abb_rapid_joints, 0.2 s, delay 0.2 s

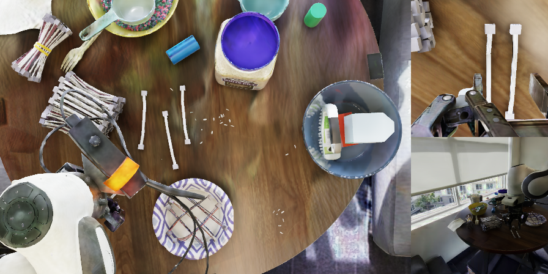R joints -6 8 22 -117 -4 124 -116, 549 150 32, 0 -1 -100, -70 -71 0, 51. Camera 614 -64 852, 5 3 -100, 0 -100 -3
MoveAbsJ [-6.2,7.6,22.3,-117.4,-3.7,123.6,-116.5], vmax, fine, tool0;
g_MoveTo 51.2;

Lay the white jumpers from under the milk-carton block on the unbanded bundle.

MoveAbsJ [-6.2,8.1,22.4,-119.0,-3.6,126.0,-117.0], vmax, fine, tool0;
g_MoveTo 50.7;
